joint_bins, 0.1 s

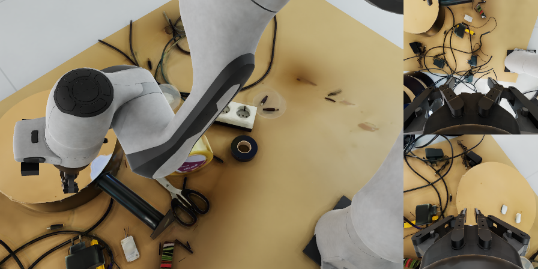R joints -26 30 51 -128 -63 164 -24, 528 9 124, 33 26 -91, 79 -60 12, 21. L joints 1 -41 1 -153 1 112 46, 329 319 312, 0 0 -100, -100 -1 0, 85. Camera 151 0 750, 32 -35 -88, -74 -67 -1

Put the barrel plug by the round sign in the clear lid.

141 124 121 128 118 127 150 64 128 128 128 128 128 128 128 255
